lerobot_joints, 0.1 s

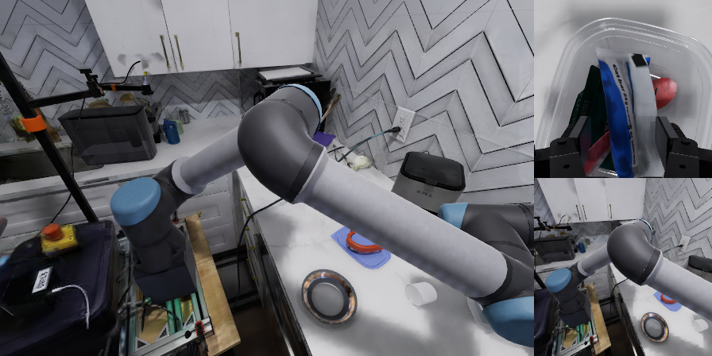R joints -221 -35 57 -128 -85 -18, 765 -457 68, 27 -11 -96, -38 -92 0, 46. Camera 184 -503 574, 25 78 -58, 95 -32 -2
{"j1.pos": -221.0, "j2.pos": -34.9, "j3.pos": 56.6, "j4.pos": -127.8, "j5.pos": -84.8, "j6.pos": -17.6, "grip.pos": 54}

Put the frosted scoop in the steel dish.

{"j1.pos": -220.4, "j2.pos": -41.9, "j3.pos": 62.7, "j4.pos": -127.1, "j5.pos": -87.7, "j6.pos": -8.9, "grip.pos": 62}
